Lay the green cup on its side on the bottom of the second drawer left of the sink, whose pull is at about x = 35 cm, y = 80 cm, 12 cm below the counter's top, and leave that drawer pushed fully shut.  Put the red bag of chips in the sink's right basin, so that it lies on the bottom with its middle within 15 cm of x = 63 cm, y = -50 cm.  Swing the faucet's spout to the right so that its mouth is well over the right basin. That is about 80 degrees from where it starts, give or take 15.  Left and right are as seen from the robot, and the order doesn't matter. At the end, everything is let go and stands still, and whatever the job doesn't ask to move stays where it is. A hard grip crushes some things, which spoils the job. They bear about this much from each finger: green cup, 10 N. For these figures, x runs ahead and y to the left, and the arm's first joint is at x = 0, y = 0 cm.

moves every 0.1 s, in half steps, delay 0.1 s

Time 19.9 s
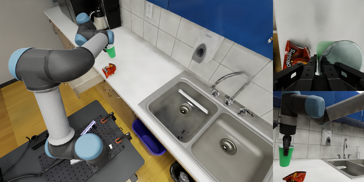C554 R432665472527594522571465561008

R286508600
R283510590
R277516571
R272518557
R270524534
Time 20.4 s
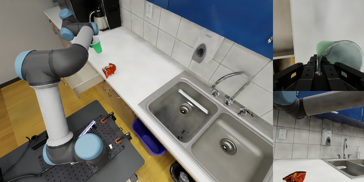C554 R399666486527594522571465561008

R268526517
R272540500
R275552489
R302580489504500502500
R328604490507500505500
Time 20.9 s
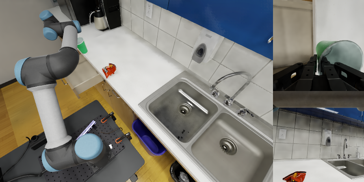C554 R365671487527594522571465561008

R371632497509500508500
R406652503509500510500
R440668508511500512500
R464680511511500512500
R481686512511500512500
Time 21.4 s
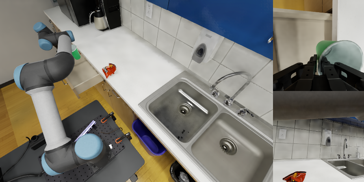C554 R349692487523594527573465559008

R489688512511500512500
R500668506523498528500
R507648499535496542500
R513622494544494555500
R519598488552494564500
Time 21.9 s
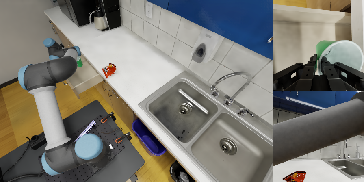C554 R348718488510592537577469556008

R519574485550494562500
R519556485548494556500
R516538488537494545500
R515528489529496536500
R512522492520498522516
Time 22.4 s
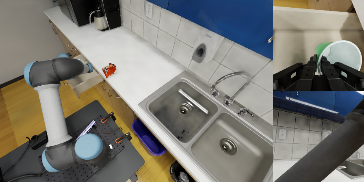C554 R350727487483580558583480552008

R510516493512498513516
R507512496505500506516
R506510497503500503516
R512520492501500501509
R518530484
